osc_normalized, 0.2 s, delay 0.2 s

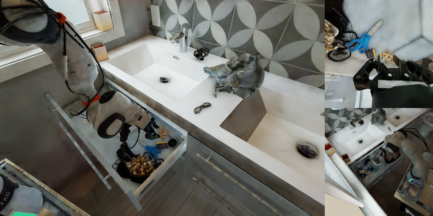R 521 -212 -213, 34 -37 -86, 85 52 11, 49. Camera 101 -487 447, 62 35 -70, 44 -89 -5

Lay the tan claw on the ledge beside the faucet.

[0.002, -0.002, 0.001, 0.000, 0.000, 0.000, -0.18]
